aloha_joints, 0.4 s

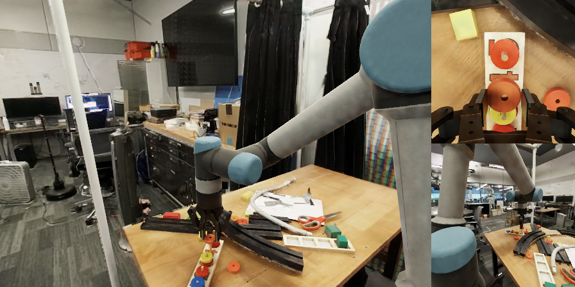R joints -176 -77 115 -128 -90 60, 493 172 81, 0 0 -100, -83 -56 0, 33. Camera 31 547 524, 73 -64 -25, -66 -75 -2
[-3.067, -1.337, 2.009, -2.239, -1.569, 1.055, 0.39]

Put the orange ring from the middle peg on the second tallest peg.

[-3.067, -1.326, 2.020, -2.261, -1.570, 1.055, 0.00]
